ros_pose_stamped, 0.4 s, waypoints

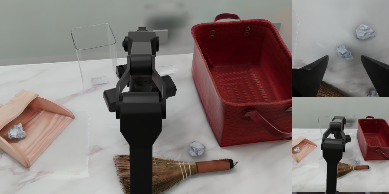R 395 -178 62, 15 -1 -99, -7 -100 0, 69. Camera -262 117 762, 67 -32 -67, -43 -90 0
pose: {position: {x: 0.3955, y: -0.1778, z: 0.0620}, orientation: {x: 0.997, y: -0.035, z: 0.073, w: 0.000}}
gripper: {position: 0.0685}

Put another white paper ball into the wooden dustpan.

pose: {position: {x: 0.3957, y: -0.1802, z: 0.0291}, orientation: {x: 0.997, y: -0.036, z: 0.072, w: 0.000}}
gripper: {position: 0.0681}
